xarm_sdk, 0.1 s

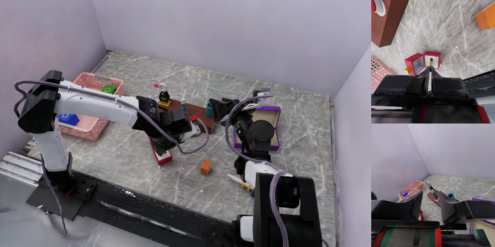R 324 -128 249, 72 65 24, 69 -62 -38, 48. L 204 23 76, 39 -7 -92, -70 -67 -25, 7. Camera -211 -204 799, 59 21 -78, 33 -95 -1
right.set_servo_cartesian([324.3, -127.5, 248.5, -57.9, -63.1, -77.1])
right.set_gripper_position(463)
left.set_servo_cartesian([203.6, 22.5, 75.8, -165.0, -18.3, -51.1])
left.set_gripper_position(63)

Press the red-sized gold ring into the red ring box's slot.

right.set_gripper_position(466)
left.set_servo_cartesian([204.9, 23.6, 76.0, -164.6, -18.5, -50.9])
left.set_gripper_position(0)
